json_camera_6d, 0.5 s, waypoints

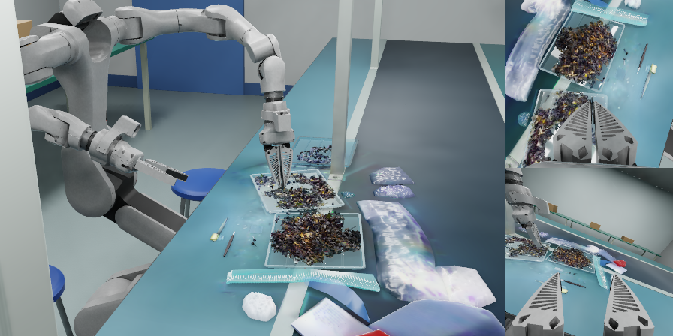R -191 29 1634, 91 40 -8, -11 5 -99, 119. L 86 42 1875, 9 100 4, -97 9 -21, 5. Camera 805, 0 -93 -36
{"right": {"position": [-0.191, 0.029, 1.634], "rotation": [0.393, -0.915, -0.095, -0.114, 0.054, -0.992], "gripper": 0.119}, "left": {"position": [0.086, 0.042, 1.875], "rotation": [0.216, 0.016, -0.976, -0.972, 0.095, -0.214], "gripper": 0.005}}

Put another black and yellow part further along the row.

{"right": {"position": [-0.191, 0.029, 1.634], "rotation": [0.393, -0.915, -0.095, -0.114, 0.054, -0.992], "gripper": 0.119}, "left": {"position": [0.026, 0.127, 1.707], "rotation": [0.295, -0.100, -0.950, -0.944, 0.126, -0.306], "gripper": 0.000}}
